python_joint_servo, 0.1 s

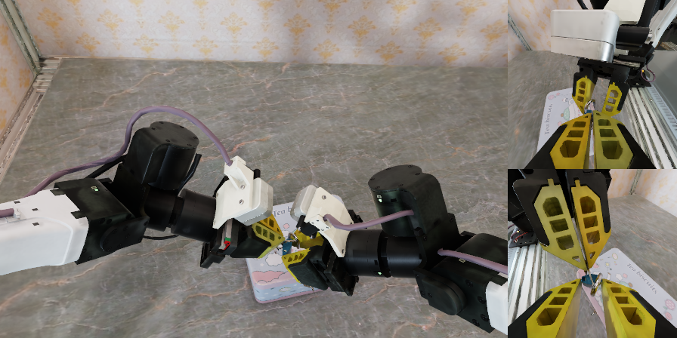R joints 39 64 32 -5 -28 -19, 200 -42 142, 25 81 -54, 95 -30 -1, 23. L joints -37 78 43 1 42 25, 202 -16 174, 3 -91 -42, -100 -3 0, 0. Camera -98 -19 697, 62 6 -78, 7 -100 -2
right.servo_j([0.681, 1.116, 0.561, -0.094, -0.486, -0.334])
right.gripper.move(0.023)
left.servo_j([-0.653, 1.354, 0.744, 0.015, 0.739, 0.430])
left.gripper.move(0.000)

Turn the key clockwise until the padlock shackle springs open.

right.servo_j([0.746, 1.076, 0.520, -0.036, -0.349, -0.228])
right.gripper.move(0.000)
left.servo_j([-0.637, 1.383, 0.765, 0.004, 0.770, 0.446])
